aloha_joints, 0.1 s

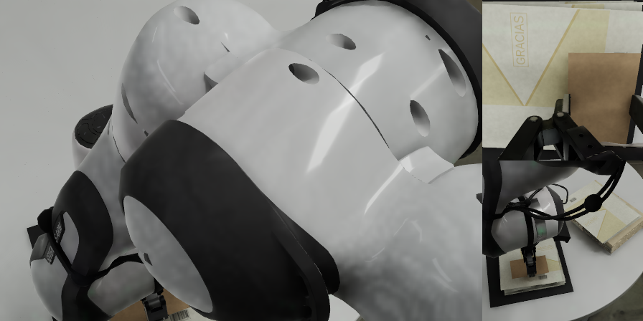R joints 31 39 0 -126 8 160 -77, 436 263 66, -9 -1 -100, -98 -19 9, 62. Camera 1 217 1032, 54 -9 -84, -17 -98 0
[0.543, 0.681, -0.002, -2.193, 0.144, 2.791, -1.343, 0.70]

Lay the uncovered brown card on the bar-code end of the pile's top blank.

[0.560, 0.733, -0.012, -2.185, 0.153, 2.857, -1.301, 0.54]
